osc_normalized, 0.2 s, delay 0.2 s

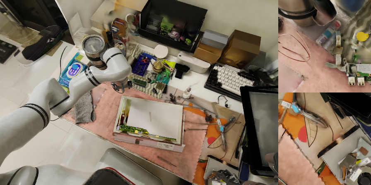R 242 -286 146, 5 0 -100, -47 -88 -3, 40. L 388 243 57, 15 12 -98, 68 -74 1, 49. Camera 159 16 752, 33 20 -92, 52 -86 0

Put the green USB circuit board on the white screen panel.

[-0.016, 0.001, -0.007, -0.002, 0.016, -0.023, -0.27, 0.006, -0.010, -0.002, -0.002, 0.001, 0.016, -0.57]
